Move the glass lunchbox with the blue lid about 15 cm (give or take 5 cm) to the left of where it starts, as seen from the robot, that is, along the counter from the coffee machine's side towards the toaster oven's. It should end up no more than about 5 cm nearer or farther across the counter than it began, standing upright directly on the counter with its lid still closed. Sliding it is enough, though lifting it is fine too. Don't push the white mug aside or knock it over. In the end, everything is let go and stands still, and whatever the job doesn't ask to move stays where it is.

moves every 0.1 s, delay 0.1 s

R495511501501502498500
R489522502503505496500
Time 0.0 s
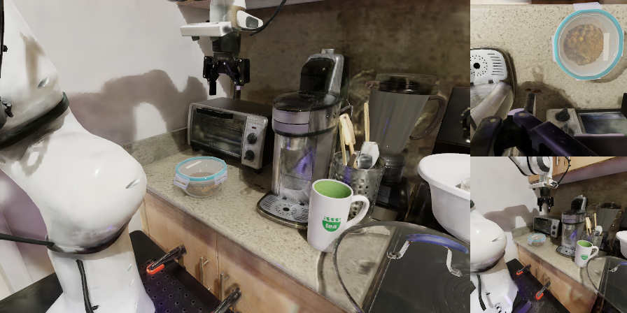C524 R496539429493600497426497567087e440460327

R483535503505507493500
R477543502506509492500
R474545499506510491500
R481531495505508493500
R482529495505508493500
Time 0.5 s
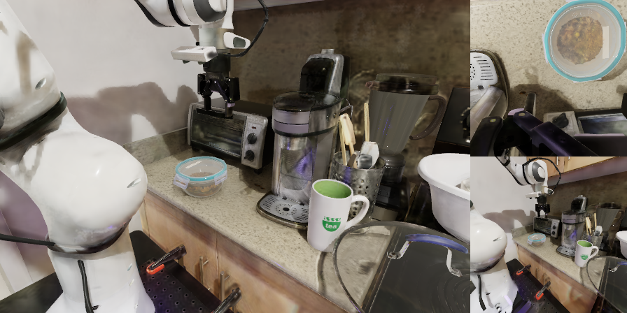C524 R489553432500600501431499572087e438460325

R483530496506508492500
R481537497507509491500
R484530496505507492500
R484532496505507492500
R485533497505508492500
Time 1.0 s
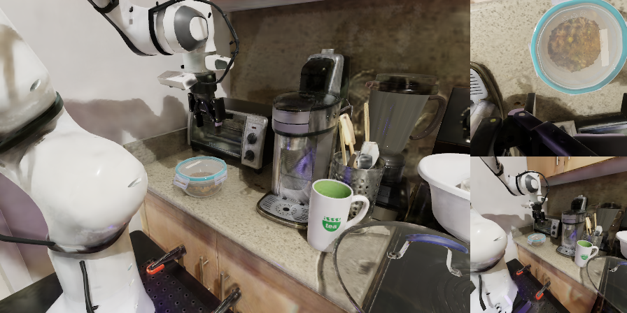C524 R483565432507600506437500578087e434461323

R485533497505507492500
R486535497505507492500
R488533497504506493500
R492526498503505494500
R496523499503504495500
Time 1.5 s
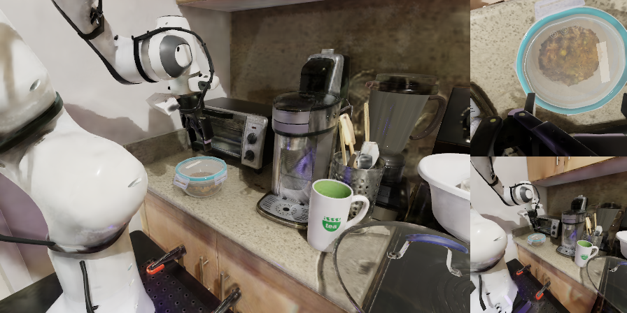C524 R476577432514598510443500582087e433461324

R499520500503504496500
R501518500502503497500
R502516500502503497500
R502514500502503497500
R503513500501502497500
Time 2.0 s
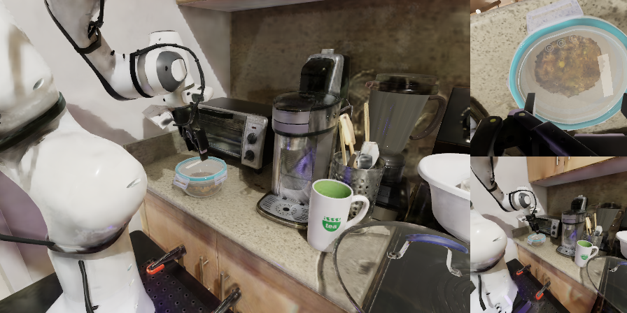C524 R475583432517598512445500584087e433461327

R503509500501502497500
R503509500501502498500
R503509501501502498500
R503508500
R503508500
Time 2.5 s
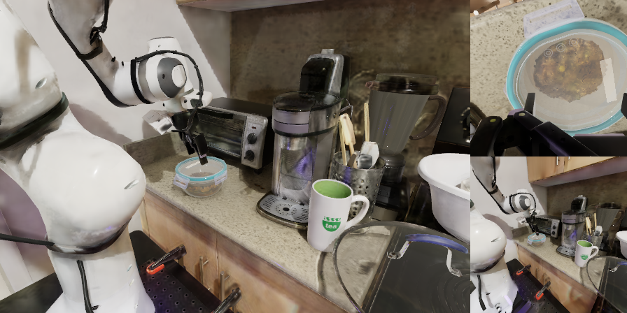C524 R475586432518598511446500584087e434461329

R503506500
R503504500
R503503500
R503502500
R502501499
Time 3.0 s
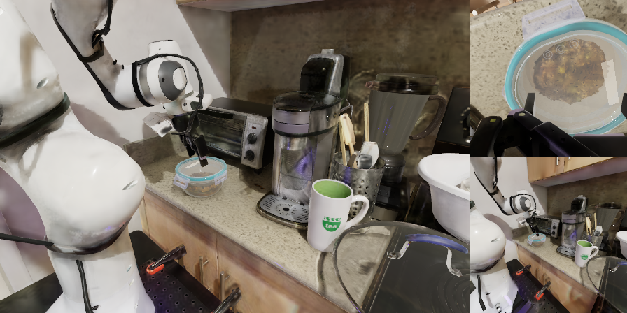C524 R475588432519598512447500585087e434461330

R502501499
hold
hold
hold
hold
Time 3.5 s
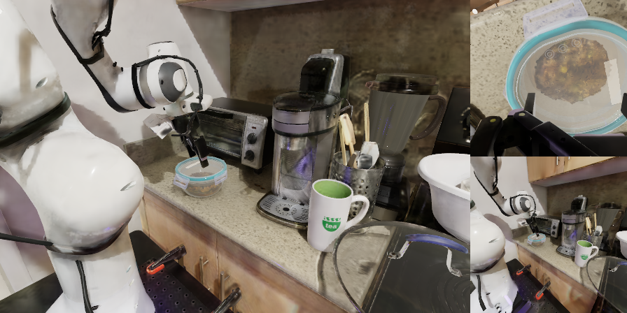C524 R476588432520597512447500585087e434461331

hold
R499505500
R498511500
R498515500
R498517501500500500500
R498517501
R498516502
R496514504
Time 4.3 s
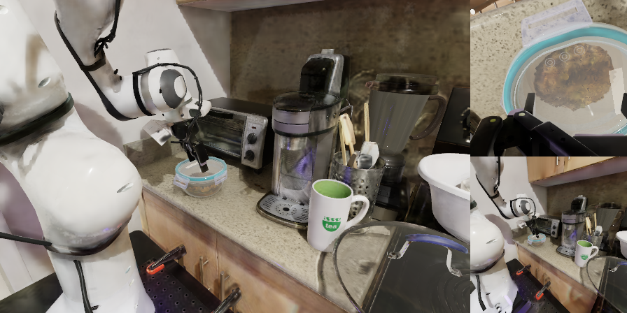C524 R475593432521597512447501585087e436460334

R494514506
R490512511
R486509515
R480506519
R474507522
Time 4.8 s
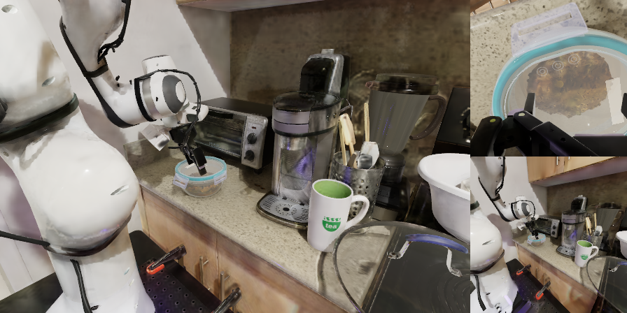C524 R472595435522597514447500585087e438460338

R470506526
R466506528498499503500
R464506530498500503500
R463507530497500503500
R463507530496501503500
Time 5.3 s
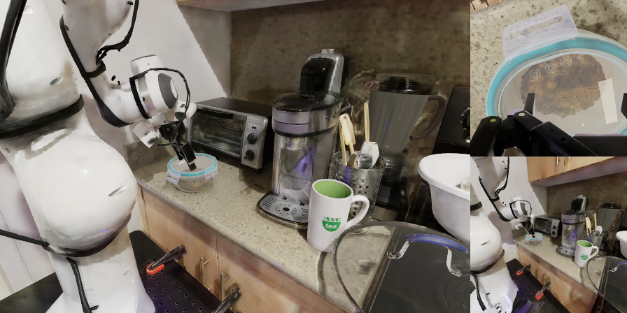C524 R462595444523596516446498584087e440461343

R463507530496501503500
R464507530496501503500
R464507530496501503500
R466508527496501503500
R468506525496501503500
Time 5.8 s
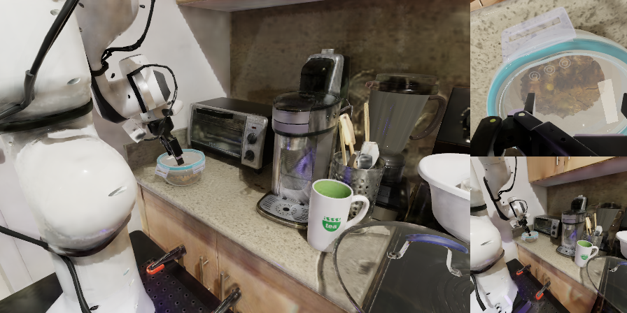C524 R451595454522596517446498584087e446462350

R472504520496501503500
R475505517495501502500
R481504512496501502500
R485505509496501501500
R494502502496501501500
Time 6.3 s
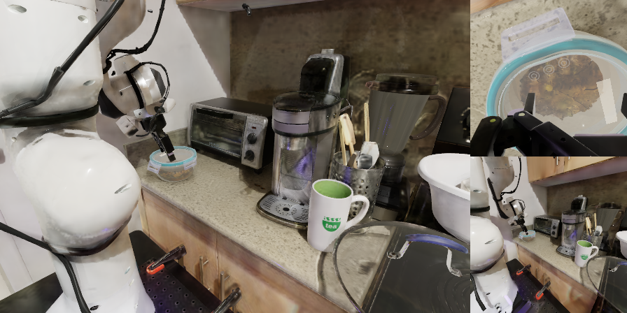C524 R443595460520597516446497584087e450464356

R500499496496501500500
R502489494496500500500
R503479493496500500500
R504462493496500499500
R506449494497499498500
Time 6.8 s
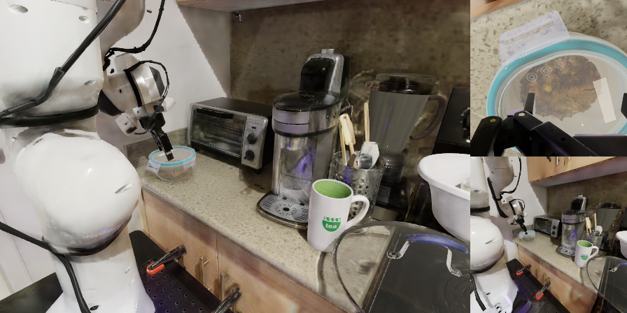C524 R442592460518597515448497585087e448463354

R506445495497499497500
R506447494497498497500
R503459493497498498500
R501470493497498499500
R499482493496498500500
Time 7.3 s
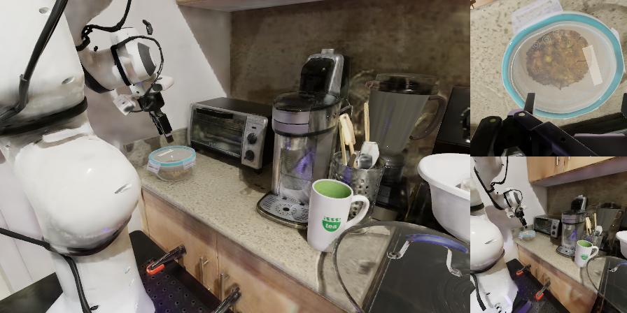C524 R444577460521597516448497586087e439461345

R499489494496498501500
R498495495496498502500
R498497496496498502500
R500500500500500500500
hold
hold
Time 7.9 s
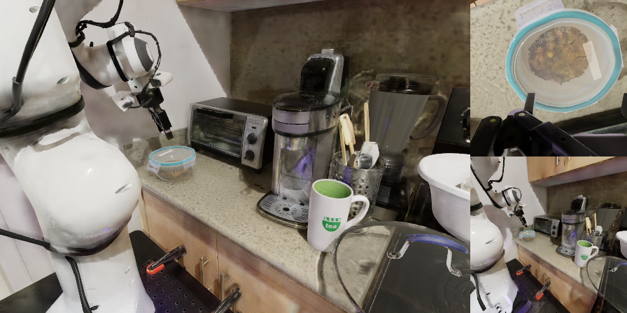C524 R445575460522596516448498586087e438461343

hold
hold
hold
hold
hold
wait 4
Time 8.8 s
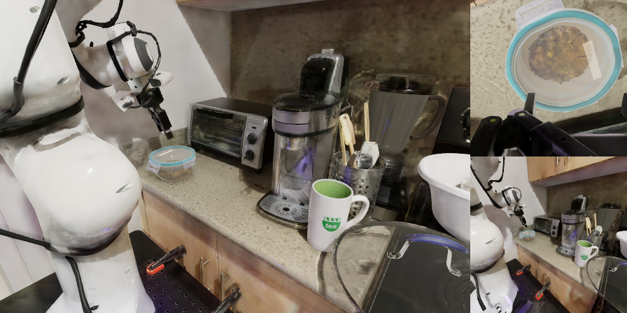C524 R445575460522596516448498586087e438461343

hold
hold
hold
hold
hold
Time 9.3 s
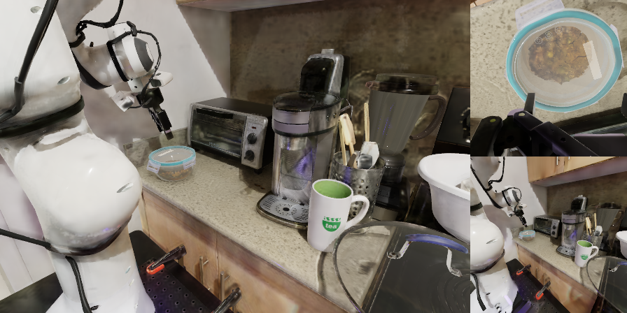C524 R445575460522596516448498586087e438461343

hold
hold
hold
hold
hold
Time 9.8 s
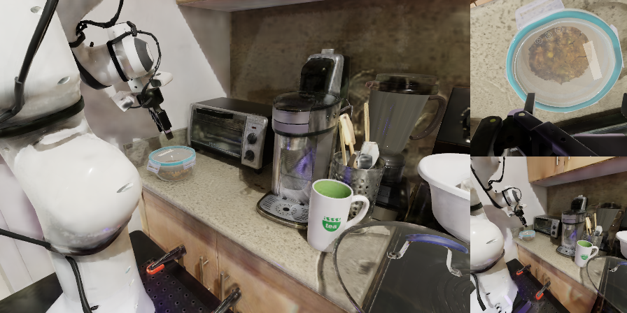C524 R445575460522596516448498586087e438461343

done
